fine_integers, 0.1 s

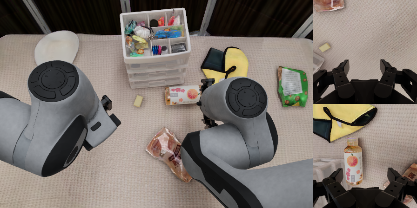R 493 -172 162, 32 1 -95, -94 -6 -32, 85. L 423 151 209, 10 9 -99, -68 73 -1, 60. Camera 236 -24 834, 36 0 -93, 0 -100 0
49313,-17153,16182,-21077,19745,-3401,8497,42323,15120,20899,-11092,28007,680,6007

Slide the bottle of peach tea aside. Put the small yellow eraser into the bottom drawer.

53275,-15828,11970,-20690,19576,-3740,8497,44978,12934,18268,-8447,28785,848,6000
